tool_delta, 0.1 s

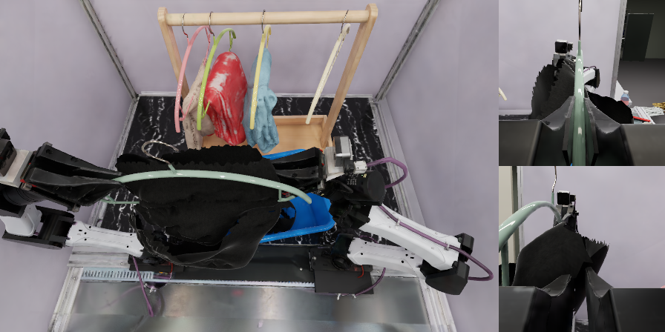R 14 439 251, -78 -63 -1, 4 -6 100, 10. L -225 387 202, 90 -43 -3, -3 -1 -100, 11. Camera 972, -1 87 50, 100 1 0

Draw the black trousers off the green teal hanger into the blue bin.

R489524500489494501490 L488510497493498497489
